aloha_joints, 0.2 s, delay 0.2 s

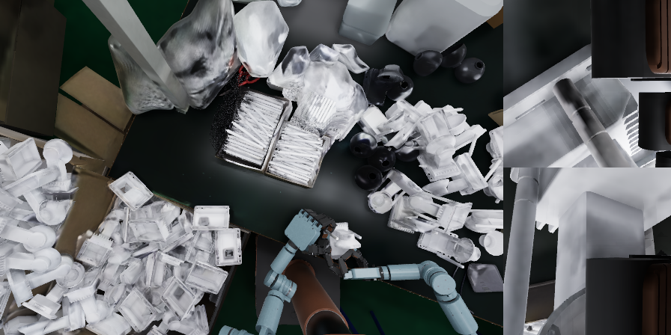R joints 99 -91 59 83 80 -68 28, 268 -78 41, 86 9 -51, -1 -98 -19, 68, tips -73 -65 114, -93 -150 119, -65 -153 116, -14 -81 61, 5 -92 53. L joints -81 -110 -81 43 -146 -59 -45, 337 -26 72, -25 -75 -61, 96 -28 -5, 5, tips -68 87 94, -68 106 103, -42 103 94, -12 82 61, 8 92 54. Camera 499 264 1082, 7 0 -100, 1 -100 0
[-1.407, -1.926, -1.421, 0.758, -2.540, -1.038, -0.779, 0.04, -0.068, 0.087, 0.094, -0.068, 0.106, 0.103, -0.042, 0.103, 0.094, -0.012, 0.082, 0.061, 0.008, 0.092, 0.054, 1.735, -1.588, 1.037, 1.443, 1.396, -1.180, 0.489, 0.47, -0.073, -0.065, 0.114, -0.093, -0.150, 0.119, -0.065, -0.153, 0.116, -0.014, -0.081, 0.061, 0.005, -0.092, 0.053]

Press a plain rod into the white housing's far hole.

[-1.420, -1.930, -1.427, 0.728, -2.544, -1.048, -0.759, 0.03, -0.070, 0.087, 0.094, -0.068, 0.106, 0.103, -0.042, 0.103, 0.094, -0.012, 0.082, 0.061, 0.008, 0.092, 0.054, 1.735, -1.588, 1.037, 1.443, 1.396, -1.180, 0.490, 0.46, -0.073, -0.065, 0.114, -0.093, -0.150, 0.119, -0.065, -0.153, 0.116, -0.014, -0.081, 0.062, 0.005, -0.092, 0.053]
